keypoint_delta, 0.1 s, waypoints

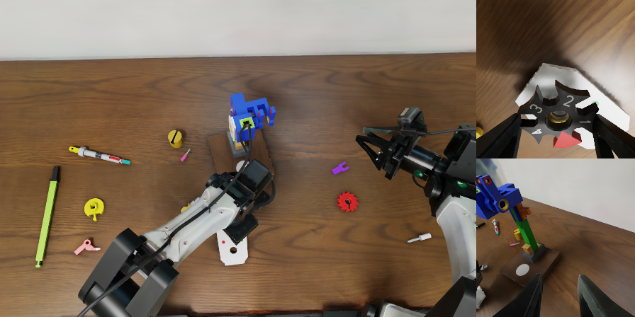R 268 690 332, -76 24 61, 65 21 73, 29. L -11 875 185, 0 100 1, 68 1 -73, 55. Camera 932, 0 93 38, 100 0 0

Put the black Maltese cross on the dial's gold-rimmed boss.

R500500500498499497503501504 L495508493467500526523500467
